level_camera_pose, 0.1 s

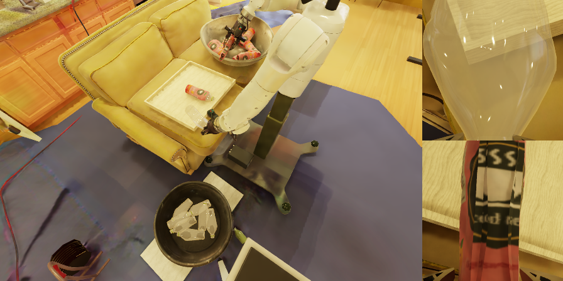R 93 728 1155, -51 84 -17, -85 -46 26, 34. L -27 811 569, -38 81 44, 80 5 60, 27. Camera 1127, -2 85 52, 100 2 0
R523682539449584483415454526034 L493703392462581544580505560027

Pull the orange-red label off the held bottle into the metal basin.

R527682547449584485416454530024 L493706384455581536569506573017
